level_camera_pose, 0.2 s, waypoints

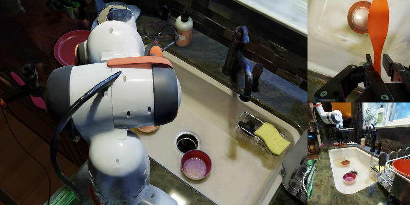R -91 1033 662, 0 100 0, -25 0 -97, 25. Camera 1098, 0 87 50, 100 0 0
R477758416500600500475500403025

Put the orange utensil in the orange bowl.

R489775414496600503465501406000
